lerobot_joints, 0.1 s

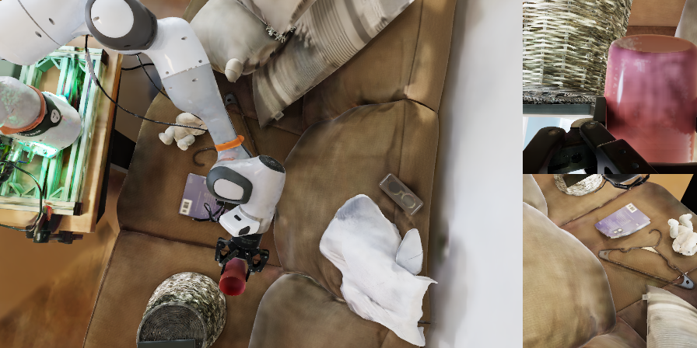R joints 39 86 -64 -103 20 144 85, 551 -362 459, -20 -83 -53, 98 -16 -11, 64. Camera 612 -225 1406, -2 15 -99, 100 10 0
{"j1.pos": 39.4, "j2.pos": 85.9, "j3.pos": -63.9, "j4.pos": -102.5, "j5.pos": 20.3, "j6.pos": 144.1, "j7.pos": 84.6, "grip.pos": 72}

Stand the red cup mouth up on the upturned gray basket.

{"j1.pos": 41.8, "j2.pos": 94.5, "j3.pos": -68.8, "j4.pos": -100.1, "j5.pos": 15.0, "j6.pos": 135.1, "j7.pos": 92.2, "grip.pos": 27}
